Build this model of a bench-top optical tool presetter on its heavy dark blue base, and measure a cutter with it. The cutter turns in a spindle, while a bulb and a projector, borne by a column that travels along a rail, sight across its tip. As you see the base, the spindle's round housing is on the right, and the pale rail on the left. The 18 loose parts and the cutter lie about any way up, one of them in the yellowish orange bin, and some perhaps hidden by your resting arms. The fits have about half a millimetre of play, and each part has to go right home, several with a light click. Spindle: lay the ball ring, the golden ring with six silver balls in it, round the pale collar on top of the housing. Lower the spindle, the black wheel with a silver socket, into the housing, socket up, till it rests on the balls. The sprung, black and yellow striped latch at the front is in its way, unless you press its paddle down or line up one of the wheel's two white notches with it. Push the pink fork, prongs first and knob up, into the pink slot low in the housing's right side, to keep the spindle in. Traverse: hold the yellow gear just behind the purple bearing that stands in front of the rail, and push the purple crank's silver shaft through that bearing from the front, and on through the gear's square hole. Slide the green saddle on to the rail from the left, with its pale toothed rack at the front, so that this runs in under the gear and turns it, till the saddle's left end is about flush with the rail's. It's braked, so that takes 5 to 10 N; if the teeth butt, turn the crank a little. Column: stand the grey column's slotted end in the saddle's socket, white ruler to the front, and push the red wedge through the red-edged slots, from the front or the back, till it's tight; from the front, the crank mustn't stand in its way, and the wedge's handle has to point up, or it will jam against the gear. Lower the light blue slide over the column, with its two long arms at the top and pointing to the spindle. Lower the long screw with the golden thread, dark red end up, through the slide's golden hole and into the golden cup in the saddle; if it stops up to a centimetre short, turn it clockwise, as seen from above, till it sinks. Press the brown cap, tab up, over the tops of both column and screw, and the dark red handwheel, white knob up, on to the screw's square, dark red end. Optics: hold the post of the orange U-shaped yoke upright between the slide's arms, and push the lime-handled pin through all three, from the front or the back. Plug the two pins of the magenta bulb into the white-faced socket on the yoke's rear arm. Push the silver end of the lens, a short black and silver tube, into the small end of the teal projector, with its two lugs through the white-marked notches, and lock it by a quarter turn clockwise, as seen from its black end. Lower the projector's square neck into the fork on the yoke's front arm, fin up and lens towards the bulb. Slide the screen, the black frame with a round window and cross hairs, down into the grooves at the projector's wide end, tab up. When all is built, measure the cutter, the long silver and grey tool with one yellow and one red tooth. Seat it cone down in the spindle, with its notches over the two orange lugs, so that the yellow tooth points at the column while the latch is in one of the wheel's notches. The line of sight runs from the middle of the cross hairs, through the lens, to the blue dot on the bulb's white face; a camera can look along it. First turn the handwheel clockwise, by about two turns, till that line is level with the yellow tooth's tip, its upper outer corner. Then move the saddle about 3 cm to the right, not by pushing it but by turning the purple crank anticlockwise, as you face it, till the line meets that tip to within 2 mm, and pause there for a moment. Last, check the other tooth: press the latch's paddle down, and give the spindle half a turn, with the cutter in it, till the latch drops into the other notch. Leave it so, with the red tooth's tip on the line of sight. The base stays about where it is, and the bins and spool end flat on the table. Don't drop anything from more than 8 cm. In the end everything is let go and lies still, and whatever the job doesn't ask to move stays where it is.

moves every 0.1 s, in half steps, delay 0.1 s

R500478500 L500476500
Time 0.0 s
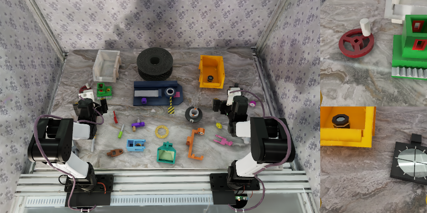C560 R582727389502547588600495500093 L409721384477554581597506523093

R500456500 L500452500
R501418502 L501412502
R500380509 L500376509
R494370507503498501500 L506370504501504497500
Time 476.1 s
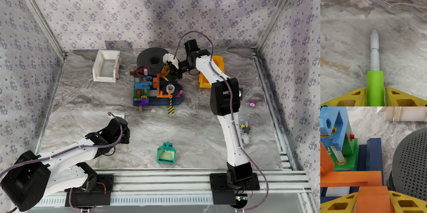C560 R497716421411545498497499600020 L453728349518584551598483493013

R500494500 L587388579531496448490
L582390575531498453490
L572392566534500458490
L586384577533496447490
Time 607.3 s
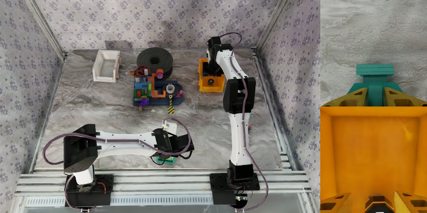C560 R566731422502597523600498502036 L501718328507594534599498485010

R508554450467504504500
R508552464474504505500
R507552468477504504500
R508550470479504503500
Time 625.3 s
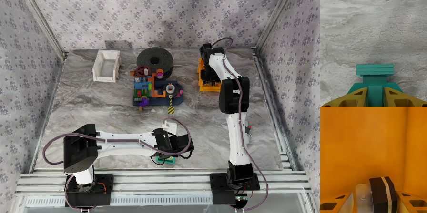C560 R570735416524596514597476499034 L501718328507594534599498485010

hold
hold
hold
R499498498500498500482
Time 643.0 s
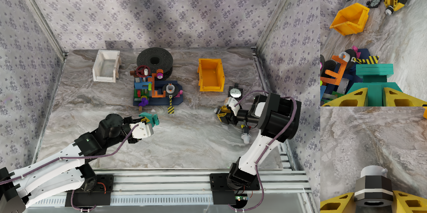C560 R570738379423547543547497588029 L485688341569549554526552419010

R498456501
R486438493506496499490
R473424488511490499490
R453430480520484495490
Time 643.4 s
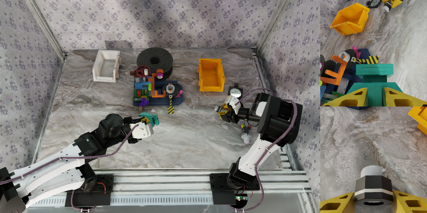C560 R569730380424547545546490588029 L485688341569549554526552419010

R441444472528480494490
R432462463532478492490
R435466468538476492490
R439462482548476489490
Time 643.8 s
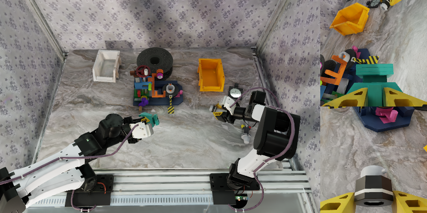C560 R558723374421545542535478591029 L485688341569549554527552419010

R442458489551476488490
R440458490553476487490
R442456489555476486490
R443458491555478486490
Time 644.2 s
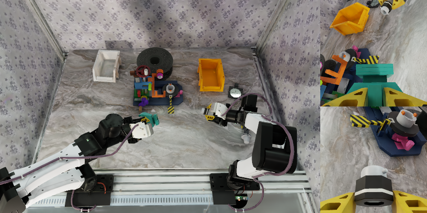C560 R547717370418540540521457588029 L485688341568549554527552419010

R446458492554480484490
R444458493554480484490
R445458494554480484490
R447458494555482486490
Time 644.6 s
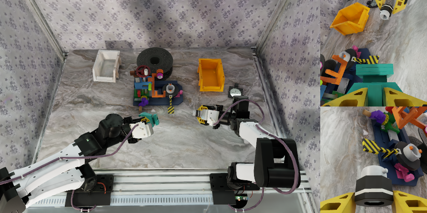C560 R536711366415537537506437578029 L485688341568549554527552419010

R447460494557482485490
R446458492557482485490
R445456494557484485490
R446454496557484485490
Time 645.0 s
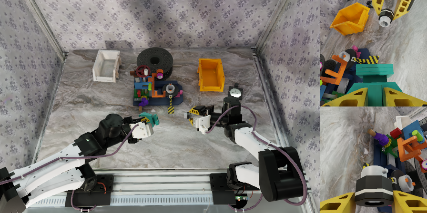C560 R524705362412534533493422562029 L485688341568549554527552419010

R446456496558484487490
R446456496560486486490
R446452496560486488490
R447452500559488489490
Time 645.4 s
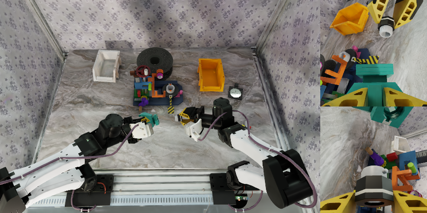C560 R513701356410534528480411542029 L485688341568549554527552419010

R455452507553492491490
R460452514548494494490
R473450523539500498490
R475450527534502502490
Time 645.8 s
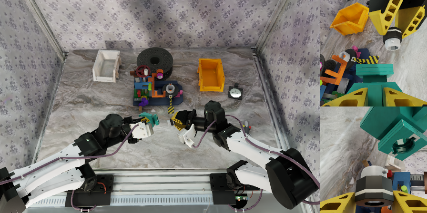C560 R506699352410535526472408526029 L485688341568549554527552419010

R474454525530502504490
R475458522528502503490
R476460524524502504490
R477462526522504505490
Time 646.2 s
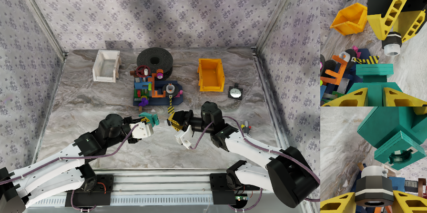C560 R504699351410535526470407521029 L485688341569549554527552419010

R478462528520504506490
R477462526520504506490
R475460527519506507490
R477460526519506507490
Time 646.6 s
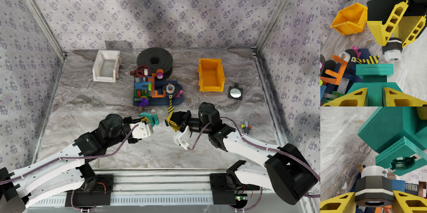C560 R501700351410536526469407520029 L485688341569549554527552419010

R482458528517506508490
R487458530517506508490
R489456529515506509490
R488458527515506509490
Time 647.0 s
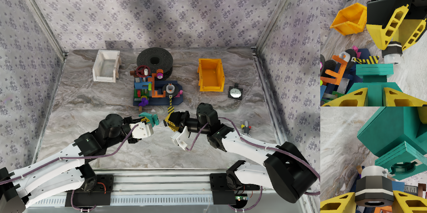C560 R501699351410536527469407519029 L485688341569549554527552419010

R488458527515504509490
R490464522512504508490
R495478513509502505490
R499490507
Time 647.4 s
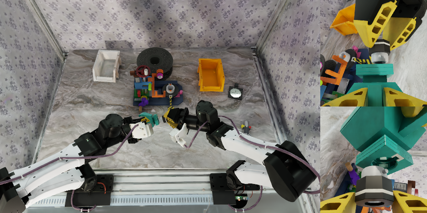C560 R499694354410531530472405514029 L485688341569549554527552419010

hold
hold
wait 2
R495500498501498502490
R489498496500498504490
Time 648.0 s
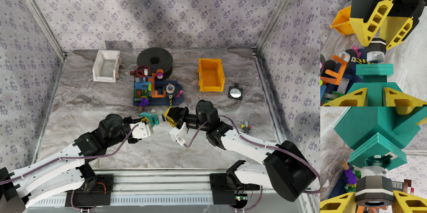C560 R499694355410530531473405513029 L485688341569549554527552419010

R489496494
R492496493
R496498495
R498500496
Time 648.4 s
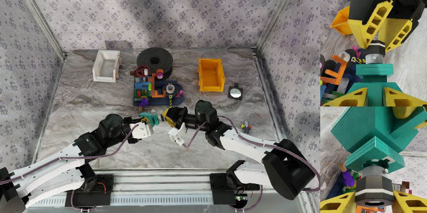C560 R498693354409529530474404512029 L485688341568549554527552419010

R498500496
R498502496
R498502496
hold
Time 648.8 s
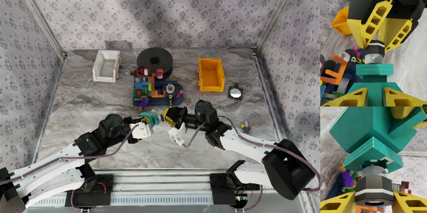C560 R498693354409528530474404512029 L485688341568549554527552419010

hold
hold
hold
hold
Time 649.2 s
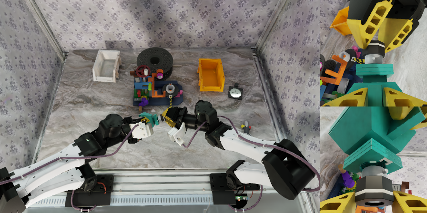C560 R498693354409528530475404513029 L485688341568549554527552419010

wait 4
R499504498
R497504499
R496506500
R494506501
R496506500
hold
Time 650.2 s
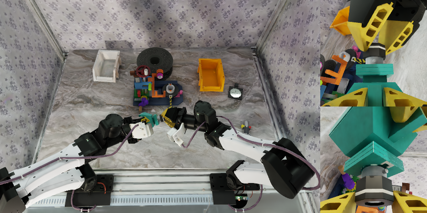C560 R497694354409529529474404513029 L485688341568549554527552419010

hold
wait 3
R497502499
R495502498
R493502499
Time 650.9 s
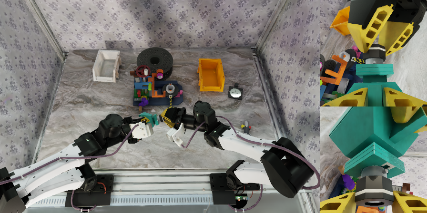C560 R496694354409529530474404513029 L485688341568549554527552419010

R493502499
R496502500
hold
hold
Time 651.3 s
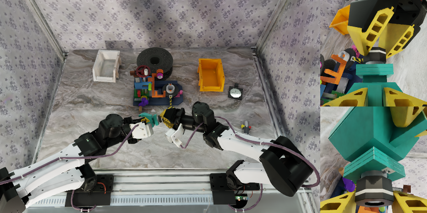C560 R495694354409529530474404513029 L485688341568550554526552419010

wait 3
R496500502
R493502499
R491502500
R489502501
R492502501
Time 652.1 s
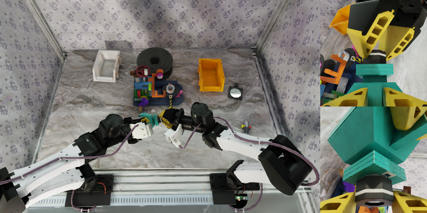C560 R494694353409528530474404513029 L485688341568550554526552418010

R494500501
R496500500 L501496502
L501496502
L501496502
